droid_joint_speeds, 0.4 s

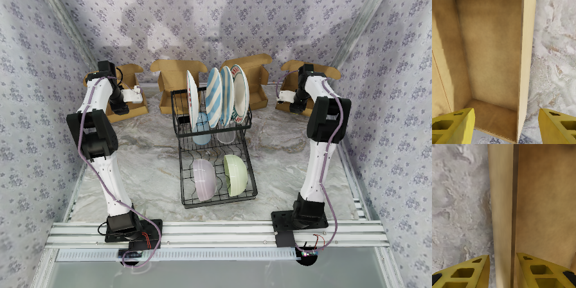R joints -11 135 114 -54 3 -80, 507 -408 38, 23 -10 -97, 91 -34 25, 18. L joints 7 132 120 -56 -3 85, 529 397 98, 34 13 -93, -90 -23 -36, 48. Camera -141 9 852, 50 -3 -86, -6 -100 -1

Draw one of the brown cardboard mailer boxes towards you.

[0.00, 0.00, 0.00, 0.00, 0.00, 0.00, 0.80, 0.00, 0.00, 0.01, 0.00, 0.00, 0.00, 0.49]
